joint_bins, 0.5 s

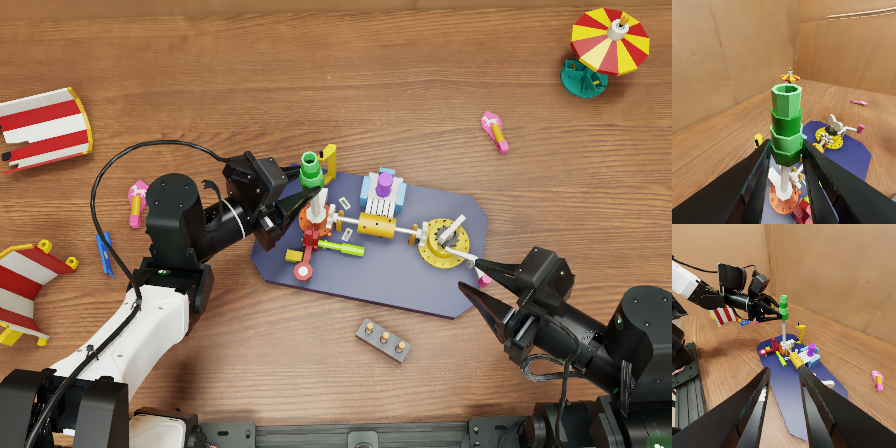R joints 2 21 30 -33 -45 -17, 183 -126 253, 62 72 -30, 76 -65 -1, 30. L joints -9 80 28 37 47 11, 333 73 191, 53 -83 -18, -84 -54 2, 32. Camera 30 36 886, 33 -1 -94, -2 -100 0

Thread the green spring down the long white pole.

128 128 128 128 128 128 84 127 152 116 165 127 127 1
